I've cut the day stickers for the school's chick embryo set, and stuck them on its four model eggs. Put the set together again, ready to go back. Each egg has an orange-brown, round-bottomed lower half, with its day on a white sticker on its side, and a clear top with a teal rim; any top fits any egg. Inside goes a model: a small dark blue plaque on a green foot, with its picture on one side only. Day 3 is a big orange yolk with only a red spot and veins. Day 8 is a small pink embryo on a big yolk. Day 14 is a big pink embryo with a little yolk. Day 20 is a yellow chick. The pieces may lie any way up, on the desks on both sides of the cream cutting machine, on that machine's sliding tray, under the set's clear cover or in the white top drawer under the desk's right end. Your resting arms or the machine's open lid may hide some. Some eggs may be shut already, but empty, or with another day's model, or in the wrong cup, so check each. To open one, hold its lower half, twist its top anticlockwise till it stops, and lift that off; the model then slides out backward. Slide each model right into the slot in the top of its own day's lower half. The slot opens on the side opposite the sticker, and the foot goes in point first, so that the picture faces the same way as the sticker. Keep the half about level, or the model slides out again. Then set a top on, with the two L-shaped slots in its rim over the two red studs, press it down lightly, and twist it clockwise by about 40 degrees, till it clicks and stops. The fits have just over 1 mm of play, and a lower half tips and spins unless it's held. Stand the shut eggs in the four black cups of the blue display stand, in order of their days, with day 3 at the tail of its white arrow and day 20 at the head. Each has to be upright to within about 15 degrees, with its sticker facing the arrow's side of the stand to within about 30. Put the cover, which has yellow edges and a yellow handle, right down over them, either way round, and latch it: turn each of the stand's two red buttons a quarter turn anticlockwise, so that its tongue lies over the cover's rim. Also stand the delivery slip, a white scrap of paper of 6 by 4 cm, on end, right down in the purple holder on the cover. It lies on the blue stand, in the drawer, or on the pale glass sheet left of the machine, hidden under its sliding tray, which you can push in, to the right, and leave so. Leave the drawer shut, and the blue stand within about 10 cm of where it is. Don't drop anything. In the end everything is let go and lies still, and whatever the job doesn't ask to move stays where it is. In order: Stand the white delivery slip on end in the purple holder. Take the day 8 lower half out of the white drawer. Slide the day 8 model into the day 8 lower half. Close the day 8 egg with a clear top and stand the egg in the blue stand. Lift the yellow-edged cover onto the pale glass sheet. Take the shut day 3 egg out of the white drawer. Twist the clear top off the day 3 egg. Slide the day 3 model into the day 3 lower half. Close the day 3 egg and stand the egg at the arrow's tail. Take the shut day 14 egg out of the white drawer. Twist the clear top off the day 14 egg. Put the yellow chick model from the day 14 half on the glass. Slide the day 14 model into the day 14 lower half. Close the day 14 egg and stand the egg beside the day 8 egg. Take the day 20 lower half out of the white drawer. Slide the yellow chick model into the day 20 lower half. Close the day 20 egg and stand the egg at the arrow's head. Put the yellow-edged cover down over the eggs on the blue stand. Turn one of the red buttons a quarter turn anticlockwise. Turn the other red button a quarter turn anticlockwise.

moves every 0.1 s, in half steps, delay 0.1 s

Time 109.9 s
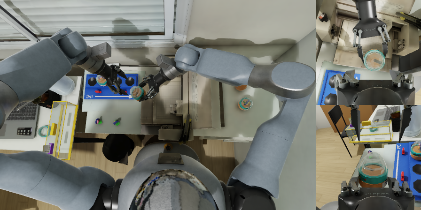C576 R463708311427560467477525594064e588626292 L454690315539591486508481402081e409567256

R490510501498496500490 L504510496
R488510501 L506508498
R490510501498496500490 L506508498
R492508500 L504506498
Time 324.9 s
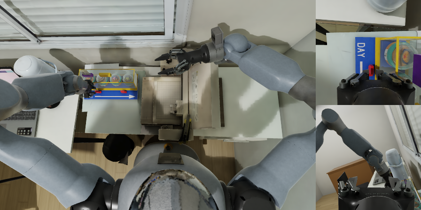C576 R488659326403506478482538591073e613623274 L398740327501598519502481598017e396586269

L500512502
L500512504
L500508502
hold
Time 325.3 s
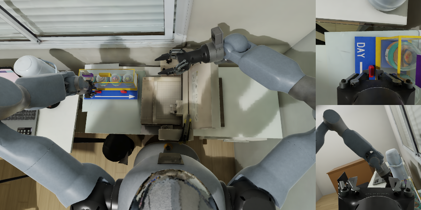C576 R488659326403506478482538591073e613623274 L399742327501598519503481598017e396588270

hold
hold
hold
L498500500500500502490
L498500500500500502490
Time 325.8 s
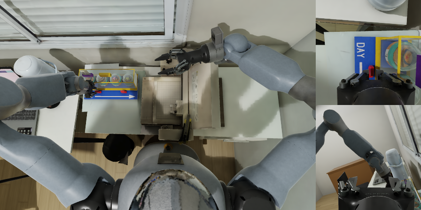C576 R488659326403506478482538591073e613623274 L398742327501598519502481598015e396588271

L502500500500500500494
hold
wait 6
L502500502500468494500
L502500502501438488500
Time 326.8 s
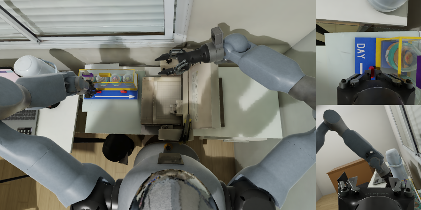C576 R488659326403506478482538591073e613623274 L398743327500598519498481598009e396589270

L502500502501426484500
L502500502501426484500
L502500502501426486500
L502500504501428486500
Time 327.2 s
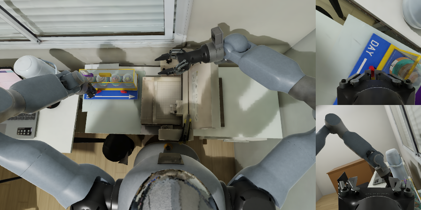C576 R488659326403506478482538591073e613623274 L398743327500598519447484583009e389592266

L502498504501428486500
L500498504501426484500
L500498504501426486500
L500498504501426486500e485514489
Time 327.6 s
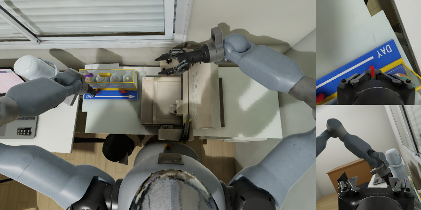C576 R488659326403506478482538591073e613623274 L399743327500598519410492543009e382596261

L500498504501428486500e489510491
L498498504501428486500
L498498504500458492500
L498500504500488498500
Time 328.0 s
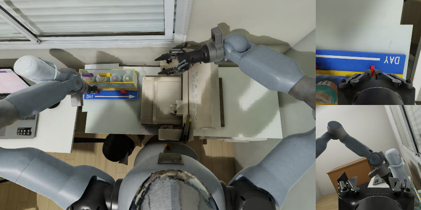C576 R488659326403506478482538591073e613623274 L399743327500598519400501495009e379599259

L498500504
L498500504
L498500504
L498500504
L498500504
L498500504
L498500504502500500508
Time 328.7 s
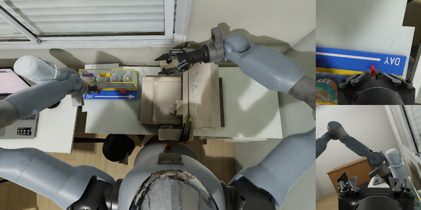C576 R488659326403506478482538591073e613623274 L399743327500598518400502492009e379599258

L498500504502500500508
L498500502500500500506
hold
hold
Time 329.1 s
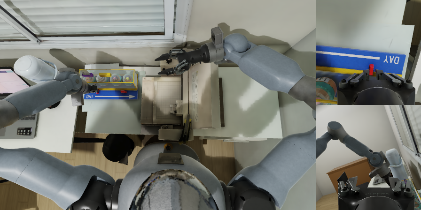C576 R488659326403506478482538591073e613623274 L398743328500598519400501492015e378599258

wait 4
L504472494500494498500
L509446491500488496500
L523440489500476494500
L535450486500466492500
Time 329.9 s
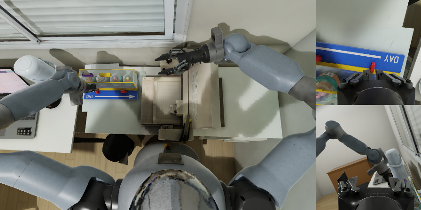C576 R488659326403506478482538591073e613623274 L400736326501598519401504485015e378596255

L545460487500464492500
L547466487500464492500
L547470489498464492500
L547472491498464492500
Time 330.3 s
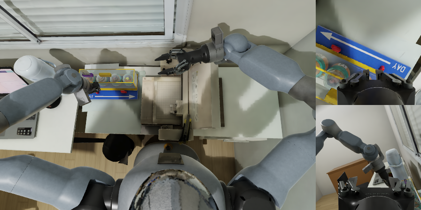C576 R488659326403506478482538591073e613623274 L408728324502598519409509459015e378592251

L545476493500464494500
L545480489500464494500
L545484489500464494500e494506496
L543486489500464494500e492510498
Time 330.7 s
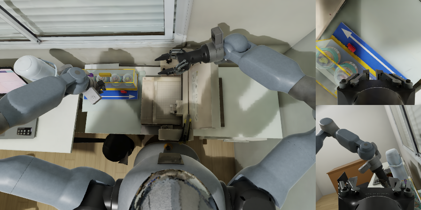C576 R488659326403506478482538591073e613623274 L417724322501598519425514435015e379590251

L543492487498464492500
L541494486498462492500
L539498488498462494500
L541502488498464494500
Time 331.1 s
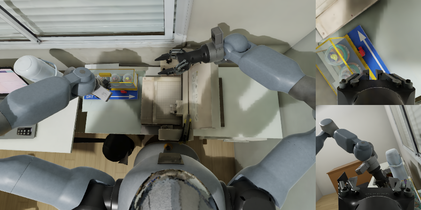C576 R488659326403506478482538591073e613623274 L425722320501598519447517417015e379591251

L539508490498464494500
L537510492498464494500
L528518498498464494500
L524524503500462494500
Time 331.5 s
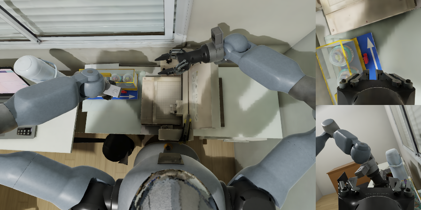C576 R488659326403506478482538591073e613623274 L433723319501598519472518406015e379594255

L513534511500464494500
L507534516500470494500
L499524514500480496500e522494527
L497518514500490498500e534474528
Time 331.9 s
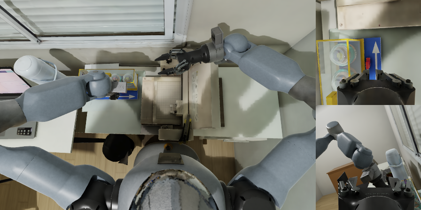C576 R488659326403506478482538591073e613623274 L436729321501598519495519402015e380600261

L491516513
L491518511
L496516508e529484522
L498512508e537476524
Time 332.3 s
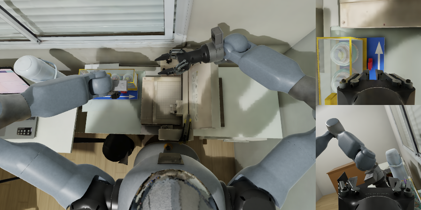C576 R488659326403506478482538591073e613623274 L436732323501598519498519402015e384597265

L493510510
L494512508
L496512506e525488518
L498508506e531480518
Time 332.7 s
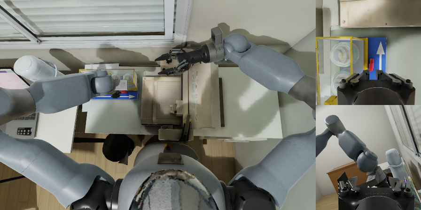C576 R488659326403506478482538591073e613623274 L436735324501598519498519402015e389594268

L492502506
L494500504
L496498502
L496498502
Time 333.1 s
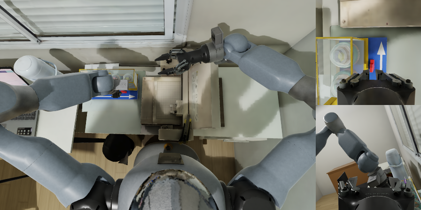C576 R488659326403506478482538591073e613623274 L436735325501598519498519402015e393592270

L496498502
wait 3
L502512502
L502522504
L506524502e526500526
L506518504e531494524
L500514504
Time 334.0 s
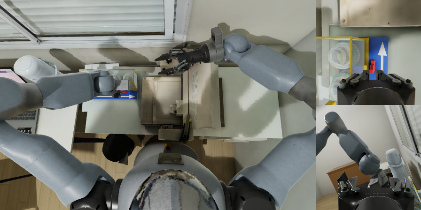C576 R488659326403506478482538591073e613623274 L436738326501598519498519402015e395593273

L496516502
L500514500
L502514500e523498515
L502514502e527496518
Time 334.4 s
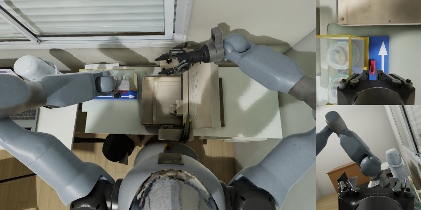C576 R488659326403506478482538591073e613623274 L436741326501598519498519402015e397593275

L498510502
L498506500
hold
hold
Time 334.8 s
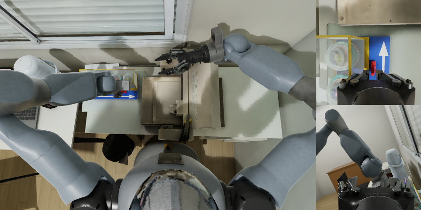C576 R488659326403506478482538591073e613623274 L436742327501598519498519402015e400592277

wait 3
L500500500500502502491
L500500500500502502491
L500500500500500500495
hold
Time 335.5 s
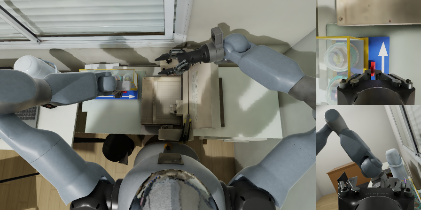C576 R488659326403506478482538591073e613623274 L436742327500598519497519402009e400592277

hold
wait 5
L500500500500468494500
L500500500499438488500
L500500500499428486500
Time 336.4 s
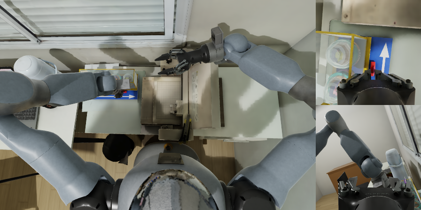C576 R488659326403506478482538591073e613623274 L436742327500598519514519403009e398594276

L500500500499426486500e478516493
L500500500499426486500e490508495
L500500500501428486500
L500500500501428486500
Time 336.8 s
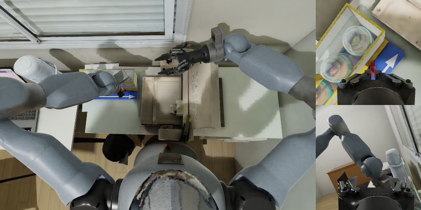C576 R488659326403506478482538591073e613623274 L436742327500598518564514425009e392598274

L502500500499428486500e498502500
L502500500499426486500e506496502
L500500500501426486500
L502500500501428486500
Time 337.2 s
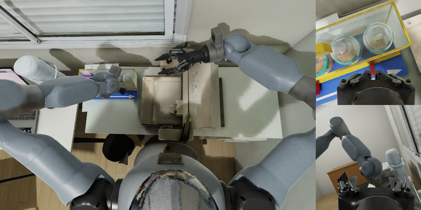C576 R488659326403506478482538591073e613623274 L436742327500598518595505470008e390600273

L502500500501428486500
L502500500500458492500
L502500500500488496500e486514493
Le488512495
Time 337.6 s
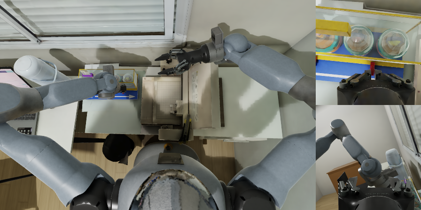C576 R488659326403506478482538591073e613623274 L436742327501598519600498507009e387603272

hold
hold
hold
L502500500500500500508
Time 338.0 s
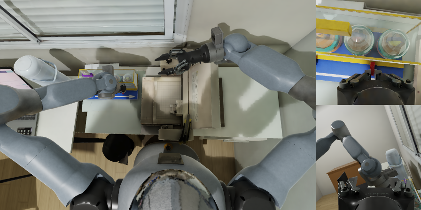C576 R488659326403506478482538591073e613623274 L436742327501598519600498508009e386604271

L502500500500500500508
L502500502500500500506
hold
hold
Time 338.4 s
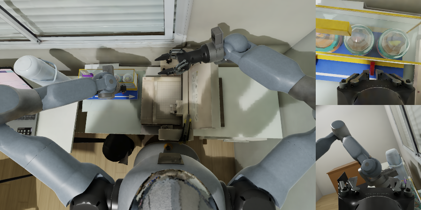C576 R488659326403506478482538591073e613623274 L436743327501598519600498508015e386604271

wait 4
L498480496
L498460492
L501440488
L499432482e461494448
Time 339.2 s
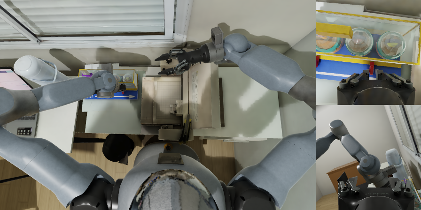C576 R488659326403506478482538591073e613623274 L436737326501598519600498508015e384602268

L500434472e453504441
L504440462
L507442456
L503442456
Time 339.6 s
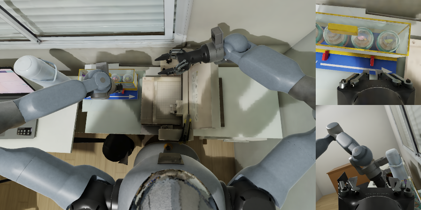C576 R488659326403506478482538591073e613623274 L435723320501598519600498508015e376601256

L503444456
L501444456e467510442
L502466472e476514462
L507488490
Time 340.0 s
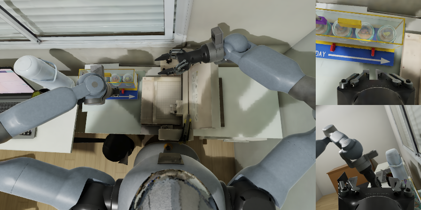C576 R488659326403506478482538591073e613623274 L435714313500598519600498508015e372600248

hold
hold
hold
hold
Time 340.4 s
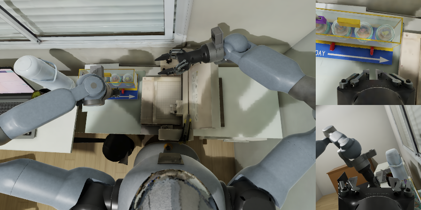C576 R488659326403506478482538591073e613623274 L435713312501598519600498508015e371601246

hold
hold
hold
hold
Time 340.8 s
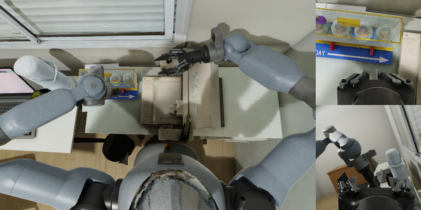C576 R488659326403506478482538591073e613623274 L436713312501598519600498508015e371601246

hold
hold
hold
hold
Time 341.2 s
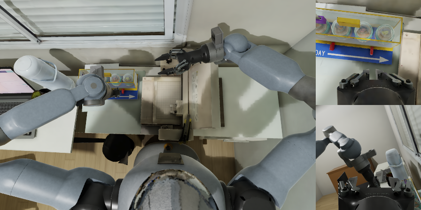C576 R488659326403506478482538591073e613623274 L436713312501598519600498508015e371601246

done
